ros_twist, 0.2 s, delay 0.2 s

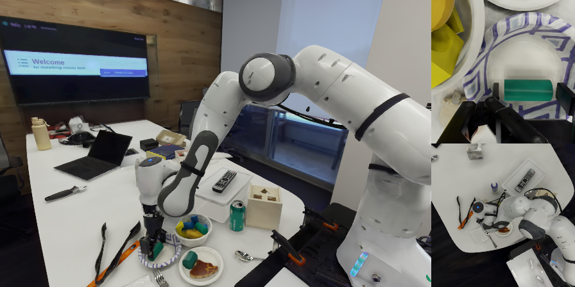R 530 326 32, 0 -1 -100, -51 86 0, 71. Camera -34 567 641, 71 -63 -33, -66 -75 3

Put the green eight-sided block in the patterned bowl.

twist: {linear: {x: -0.129, y: -0.082, z: 0.072}, angular: {x: -0.15, y: -0.08, z: -0.02}}
gripper: {position: 0.061}
